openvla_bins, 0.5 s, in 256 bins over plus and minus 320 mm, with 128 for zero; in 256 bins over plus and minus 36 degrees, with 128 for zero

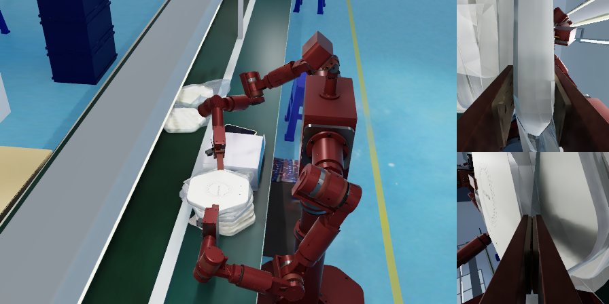R -30 60 1931, 6 92 -39, -5 40 92, 0. L -44 199 1743, 11 -56 82, 0 -83 -56, 20. Camera 1300, 0 -83 -56

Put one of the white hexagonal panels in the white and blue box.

128 124 129 128 128 128 0 128 126 126 127 128 128 0
